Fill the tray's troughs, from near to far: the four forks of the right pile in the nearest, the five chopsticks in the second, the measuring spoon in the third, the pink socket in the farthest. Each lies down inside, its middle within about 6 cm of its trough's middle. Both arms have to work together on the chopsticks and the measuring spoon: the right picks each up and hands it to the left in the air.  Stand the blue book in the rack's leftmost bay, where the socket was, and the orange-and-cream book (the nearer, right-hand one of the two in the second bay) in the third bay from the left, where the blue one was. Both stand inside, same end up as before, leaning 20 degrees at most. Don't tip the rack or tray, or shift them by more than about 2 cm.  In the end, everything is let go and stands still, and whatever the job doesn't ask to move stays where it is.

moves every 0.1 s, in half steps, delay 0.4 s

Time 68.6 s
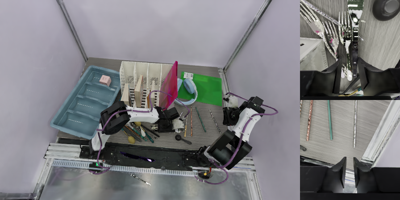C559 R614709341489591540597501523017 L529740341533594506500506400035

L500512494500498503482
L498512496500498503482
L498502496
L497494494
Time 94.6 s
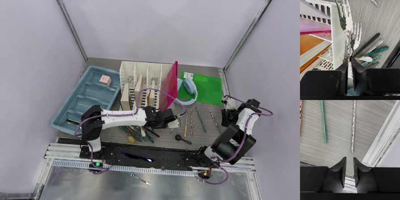C559 R616721345487591538596503526018 L512711341526589537503538408007

R509550511501506496500 L398466493515522519494
R506542508 L418468495513518515494
R506526508 L418468503512516517494
R506512505 L416474512509514519494
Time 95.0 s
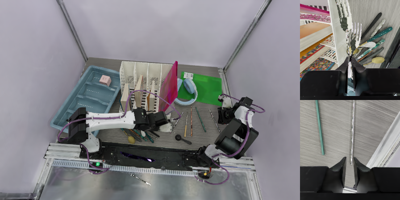C559 R615727351488591540597502524018 L502707338524588540493543410007

R504506504 L397482514508514524494
R501506501 L413482512506512520494
R500506500 L412480522504508520494
R500506497 L409484528501504523494
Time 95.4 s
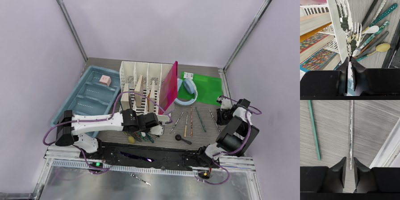C559 R616732351488591540597502524018 L491704337523588542484546413007

R500506497 L397490535497502527494
R500504497 L415492522495504523494
L417494522490504523494
L419496526487502523494
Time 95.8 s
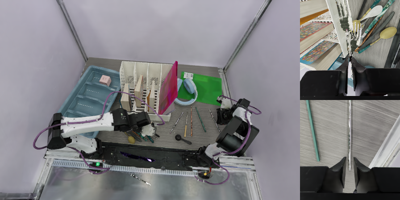C559 R616732352489591540597501523018 L480701340518588543478546414007

L407498536481498526494
L426496524485500522494
L431496521481502518494
L433494525479500516494
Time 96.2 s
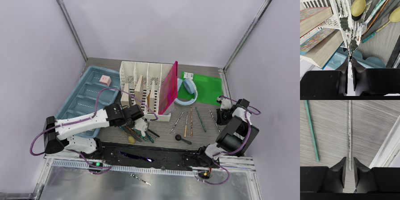C559 R616733351490591540597501522018 L469701345509591541477542412007

L422494537475494518494
L440490529479498514494
L444486519478500507494
L437484512477498501494
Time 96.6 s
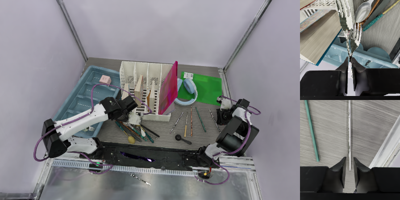C559 R616733351490591540597501522018 L457702351498594535479534408007

L418484514472492498494
L437486510476496500494
L442488501474498495494
L439490495476498491494
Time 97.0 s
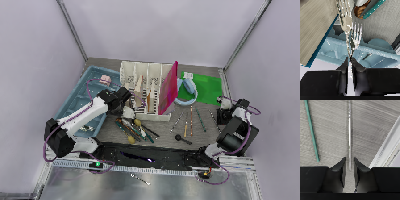C559 R616733351490591540597501522018 L446703356490596525484523404007

L422488493471492487494
L437486494478496491494
L444486487478498485494
L444488481481498480494
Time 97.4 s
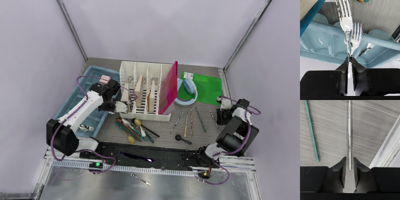C559 R616733351490591540597501522018 L435703358488598514493513401007

L428486477478490474494
L420486469480488471494
L429488462483490468494
L440488458487494467494
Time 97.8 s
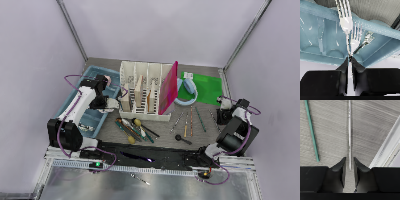C559 R616733351490591540597501522018 L423704358492600504502505400007

L453506454487496464494
L461522453487496461494
L473534453487498461494
L493552455486502462494
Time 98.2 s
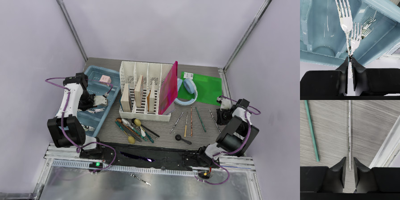C559 R616733351490591540597501522018 L407704355502600497517497402007

L512570454483506465494
L524584457483508465494
L522560471489506474494
L515554481492506479494
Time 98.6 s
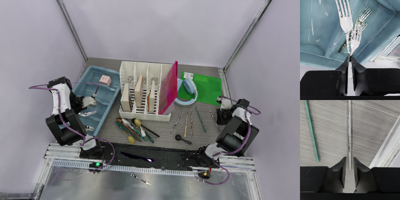C559 R616733351490591540597501522018 L397708349514599493524490403007

L515546490495506482494
L518550487494506483494
L515550487494504483494
L515540487494504486494
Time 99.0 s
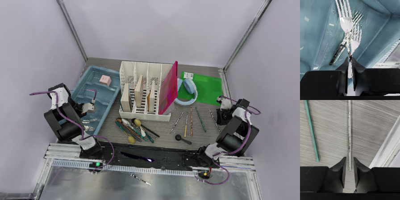C559 R616733351490591540597501522018 L398720344524596485520480404007

L510528495497504489500
L511520494497504489500
L514518488495504487500
L518518484492504488496
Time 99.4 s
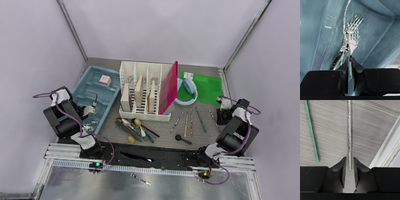C559 R616733351490591540597501522018 L399728343527594481517476404005

L516516482494504489496
L516516482494504489496
L516514482494504489496
L516508482494502489516
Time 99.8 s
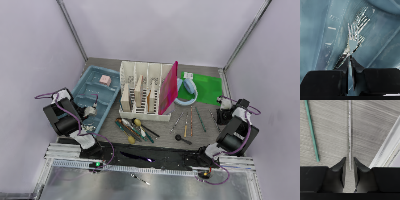C559 R616733351490591540597501522018 L398731344527594481516476404005

L516502482494502489516
L516498482493502490515
L518496481491502489500
L516496482494502489500
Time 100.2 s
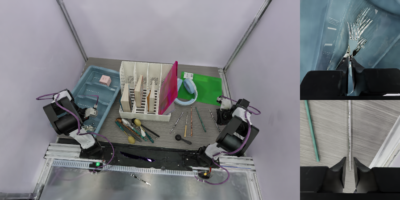C559 R616733351490591540597501522018 L398734344527594481515476404005

L516496482494502489500
L515496484494500492500
L514496488494500492500
L511498491497498494500
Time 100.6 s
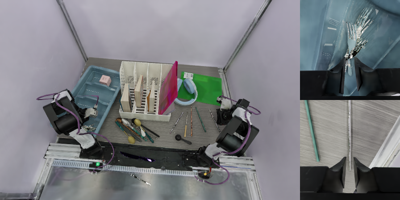C559 R616733351490591540597501522018 L399734344527594480514476404020

L508498494
hold
hold
hold
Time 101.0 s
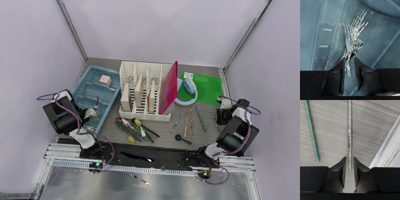C559 R616733351490591540597501522018 L400734342530593478512473405020

hold
hold
R499510499
R497520494
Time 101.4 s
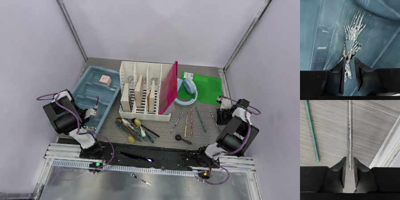C559 R616733351490591540597501522018 L401734342532592478512472405020

R497526494
R503524503
R509516511506500497500
R513512515507500495500
R512512514507500495500
R510512512507500495500
R510512512507500495500
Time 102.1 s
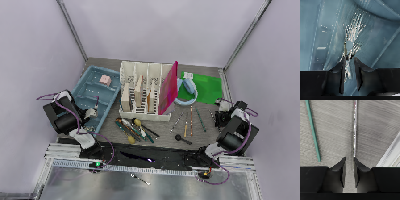C559 R614737349488592537597504522018 L401734342532592478512472405020

R510512512507500495500
R510514512506500497500
R507518510
R506516505
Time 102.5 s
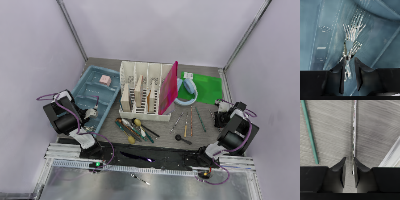C559 R614739349488592538597503522018 L401733342532592478513473405020

R506508505
R506508505
R506508505
R506508505
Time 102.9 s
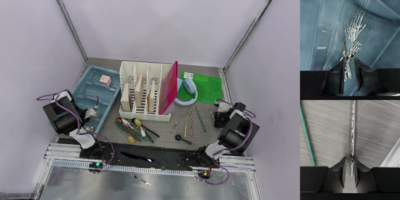C559 R615741350489591539597503522017 L401733342532592478513473405020

R506508505
R506508505
R506508505
R506508505
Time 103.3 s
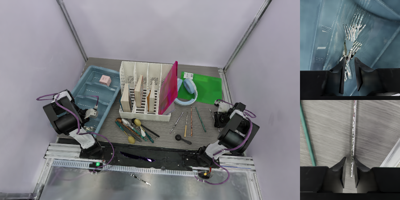C559 R615741350489591539597503522018 L401733342532592478513473405020

R506508505
R506508505
R506508505
R506508505
R506508505503500497482
R506508505503500497482
R504508504501500499489
R501508501
R501508501
R501508501
R502486504 L499472501503498500500
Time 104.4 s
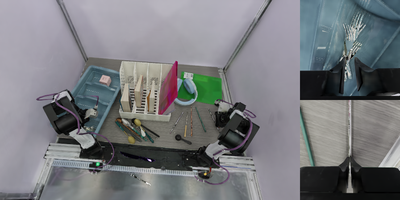C559 R615741350490591540597501523004 L401733342532592478513473405020

R499464507 L499444501506494503500
R488430508 L499406501511486502500
R476396508500498500496 L499376504517480502500
R459392497503496497496 L512378511521482501500
R443406480503496497496 L530394512521488495500
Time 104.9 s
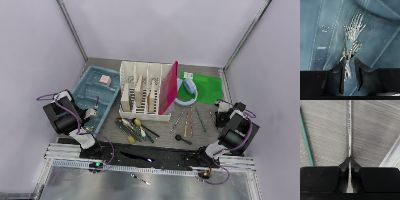C559 R615741350489591539597502523004 L401732342531593479513474404020

R425434458499496501496 L544412514519492491500
R442460460 L540440513514496488500
R439476451492500503496 L545452522517504488500
R436480452493500502496 L554462530519510491500
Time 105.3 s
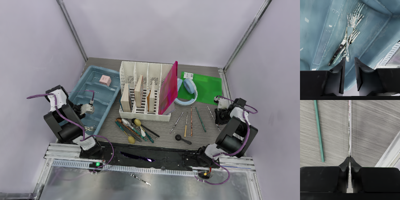C559 R610729352488591540596501527004 L399715344526596493523487403020

R424478446493498502496 L561460540525516491500
R445476457 L550464538521514492500
R447474457496502499496 L549468532521514489500
R444480454493502499496 L552472529519516488500
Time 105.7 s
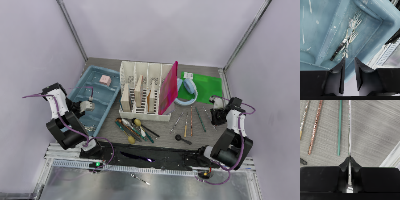C559 R599726346484591538595504531004 L403708344528596499523492403020

R430480446491500498496 L562470530524520486500
R449480455494504497496 L553474525521518489500
R452480455494506497496 L555476521521518486505
R449484452494508497496 L559478519519520485505
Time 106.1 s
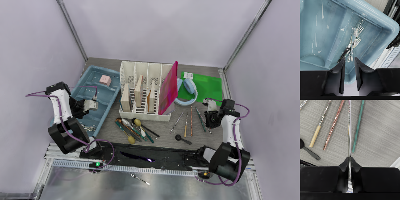C559 R589723341481591537593505536004 L410705348530595505515500401020

R437482447493504496496 L567480519519524485500
R452484458494506497496 L559484516516522485500
R457482461494510497496 L559486513516522485500
R455482461494512497496 L561488510515522484500
